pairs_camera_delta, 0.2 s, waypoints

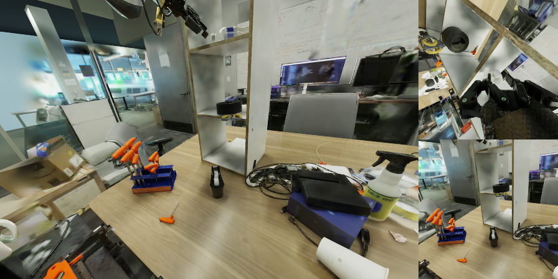R -19 -453 564, 74 27 62, -11 -86 50, 44. Camera 487, -8 -91 -41

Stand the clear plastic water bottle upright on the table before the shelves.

position x=+15 y=+3 z=+13 rotation rx=+0.1 ry=-0.9 rz=+1.7 grip=-1
